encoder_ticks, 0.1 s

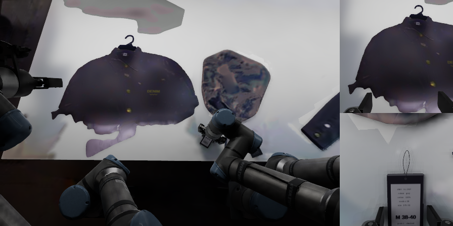R joints -37 -86 -147 -37 90 85, 292 -190 11, 0 -1 -100, -54 -84 1, 60. L joints -44 -54 -111 -86 70 41, 375 412 417, 47 -2 -88, 2 -100 3, 88. Camera 64 5 978, 35 1 -94, 1 -100 0
1622,1068,373,1630,3072,3014,60,1551,1438,788,1070,2839,2511,88

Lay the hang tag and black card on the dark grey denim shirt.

1622,1071,374,1627,3072,3014,43,1551,1438,788,1070,2839,2511,88
